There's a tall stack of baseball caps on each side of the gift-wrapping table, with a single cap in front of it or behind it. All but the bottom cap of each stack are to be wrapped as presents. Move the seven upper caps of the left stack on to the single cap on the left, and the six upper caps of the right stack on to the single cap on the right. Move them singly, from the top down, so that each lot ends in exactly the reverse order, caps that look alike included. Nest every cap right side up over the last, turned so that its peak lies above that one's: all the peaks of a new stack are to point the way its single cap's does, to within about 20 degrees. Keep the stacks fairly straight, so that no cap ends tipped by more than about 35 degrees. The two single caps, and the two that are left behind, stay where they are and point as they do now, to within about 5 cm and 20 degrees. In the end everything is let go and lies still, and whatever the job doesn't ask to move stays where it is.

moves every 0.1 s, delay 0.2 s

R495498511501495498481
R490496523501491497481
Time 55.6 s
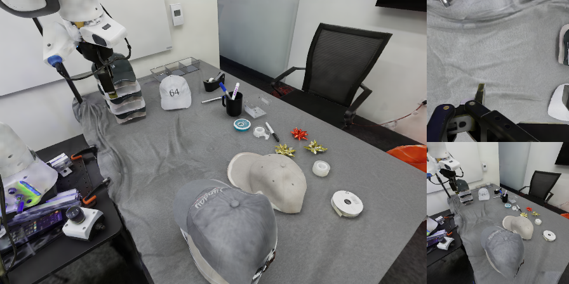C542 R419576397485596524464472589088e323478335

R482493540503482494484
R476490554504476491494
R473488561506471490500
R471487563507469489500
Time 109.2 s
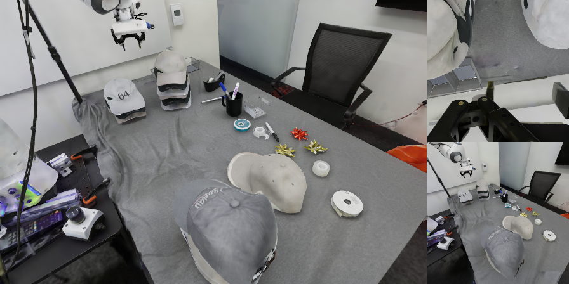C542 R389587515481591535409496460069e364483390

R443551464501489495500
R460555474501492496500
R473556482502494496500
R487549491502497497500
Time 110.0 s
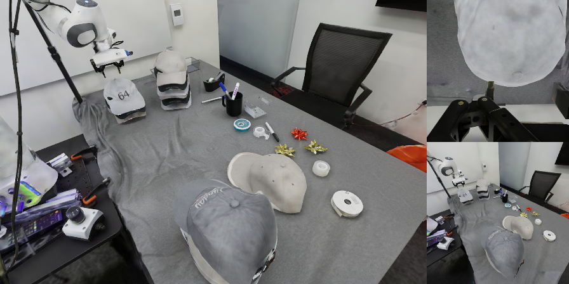C542 R365614504480593532415499447069e361484393

R504508501
R504502501
R504500500
R504500500
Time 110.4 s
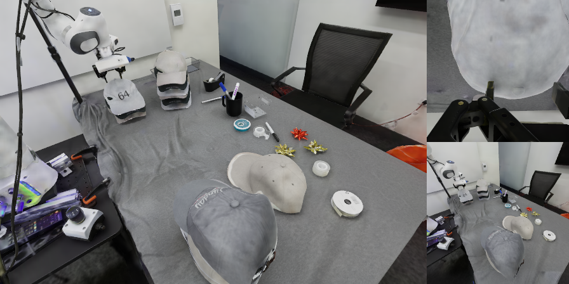C542 R364618504480593532415499447069e363486396

R503500499
R503501498
R502502497
R502502496
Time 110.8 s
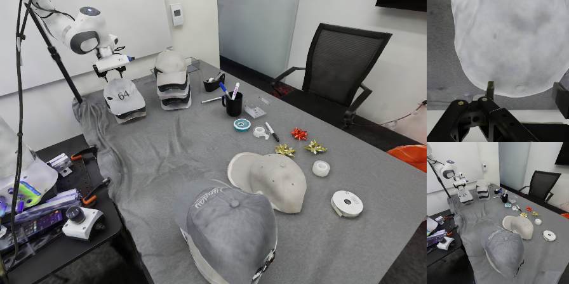C542 R365618505480592533415501447069e363486396

R501501496
R500500497
hold
hold
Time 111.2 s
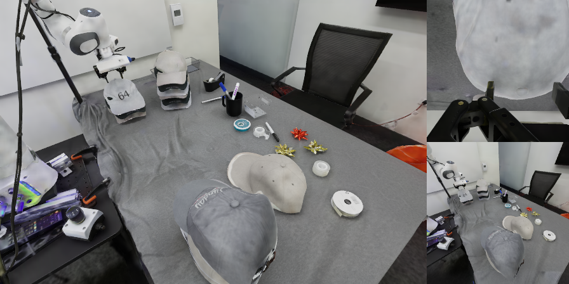C542 R365619504481592533415502447069e363486396

hold
hold
hold
hold
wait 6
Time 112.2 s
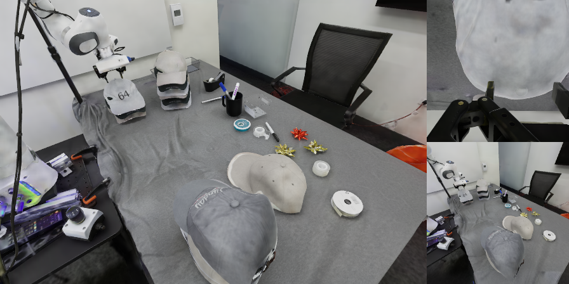C542 R365618504481592533415502447069e363486396

hold
R500500501
R501500501500501502500
R502500502
R502500502499501502500
R502500502499500502460
R502500502499500501460
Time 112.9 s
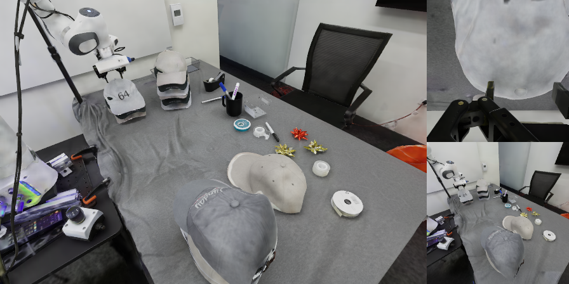C542 R365618504481592533415501448069e363486396

R502500503499500501460
R501500503499500501460
R501500503499500502460
R500501502499500501463
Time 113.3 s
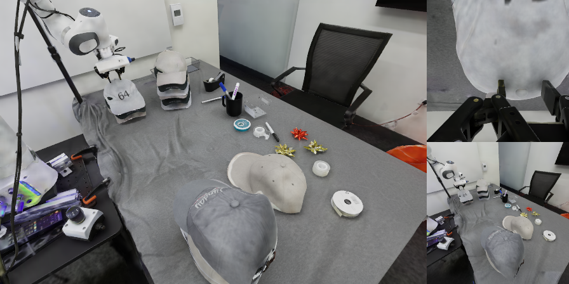C542 R366618504481592533415501448037e363486396

R500501502499500501473
R500502501500500501483
R500502501500500501484
R500502501500500500484
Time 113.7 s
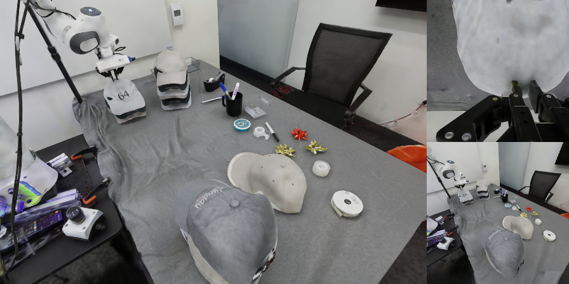C542 R366618504480592533415500448016e363486396

R500502501500500500484
R500502501
R500502501
R500502501
R500502501
R500490500
R500477500
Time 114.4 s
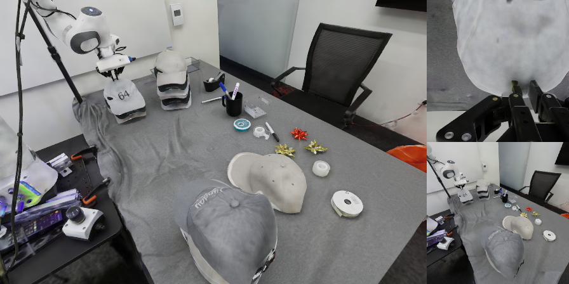C542 R366618505480592533415500448016e363486396

R500453500
R500431500
R502411498
R505401496
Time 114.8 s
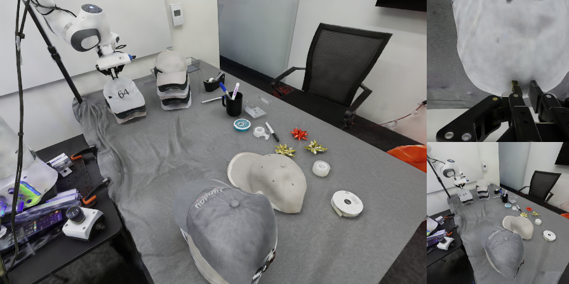C542 R366612506479592532415499448016e361484392

R512400497
R518403500500503499490
R531412507501506500490
R541420513502509501490
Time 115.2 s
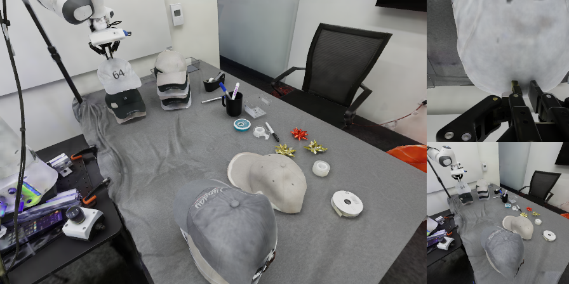C542 R369585508479592533415499448016e355479383

R554437522503511501490
R563450529503512502490
R569468536503513503490
R573482542503512503490
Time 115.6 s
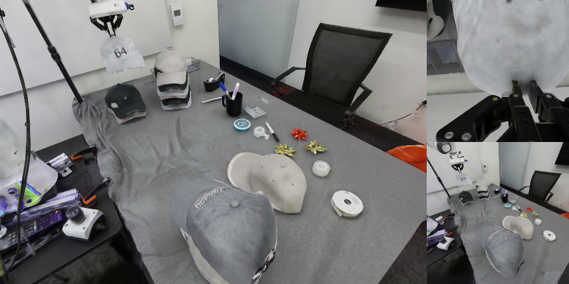C542 R384564513483591537410501457016e356478380

R575493546503512504490
R575498549503512504490
R572502549503511504490
R569504548503511503490
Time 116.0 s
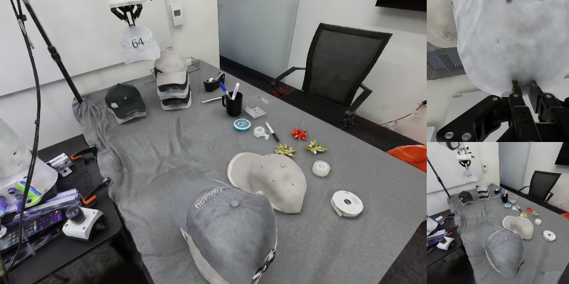C542 R408561523487590542405500470016e366484388

R558512542503508503490
R548519537503506502490
R529527528502503502490
R514532520
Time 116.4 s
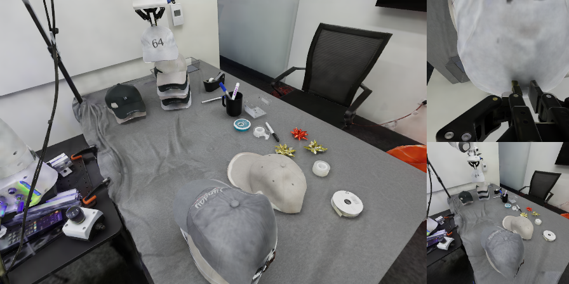C542 R428566533490589545402498480016e377494398

R503531513
R498527509
R497521506503499498490
R496517502503498497490
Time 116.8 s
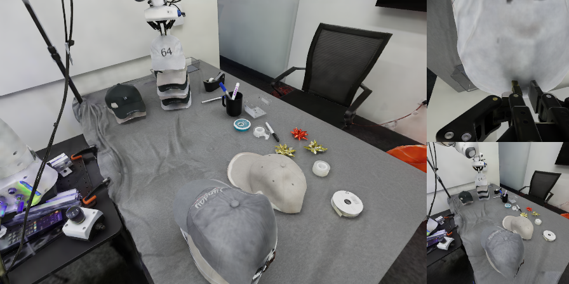C542 R433578535488589544402495483016e382501403

R495515499503498497490
R495513498503497497490
R495510497503497498490
R495508497503498498490
